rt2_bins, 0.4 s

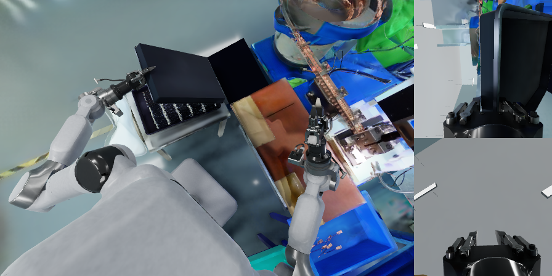R 494 -69 359, 21 65 73, -94 -7 33, 33. L 331 499 94, 99 -16 -3, -3 2 -100, 27. Camera 133 -14 862, 18 18 -97, 70 -71 0

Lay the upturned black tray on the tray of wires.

0 128 128 128 128 128 128 160 126 129 105 127 129 133 255
